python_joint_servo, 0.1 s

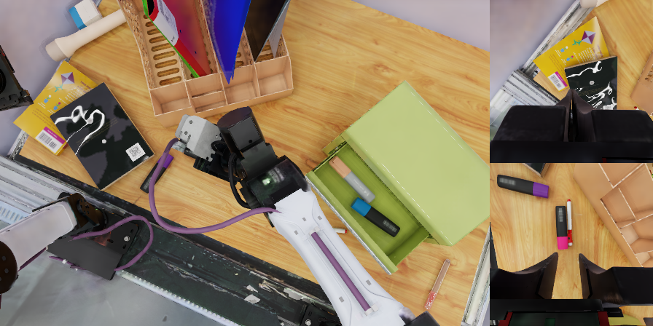R joints 54 109 79 -23 -18 -32, 250 92 95, 8 64 -76, 99 0 11, 39. L joints 45 72 60 -52 0 0, 191 492 153, 31 30 -90, 70 -71 0, 0. Camera 155 1 749, 15 6 -99, 40 -92 0
right.servo_j([0.941, 1.901, 1.376, -0.404, -0.317, -0.562])
right.gripper.move(0.039)
left.servo_j([0.778, 1.263, 1.054, -0.914, 0.001, -0.002])
left.gripper.move(0.000)

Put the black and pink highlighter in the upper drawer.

right.servo_j([0.945, 1.905, 1.372, -0.390, -0.349, -0.544])
right.gripper.move(0.040)
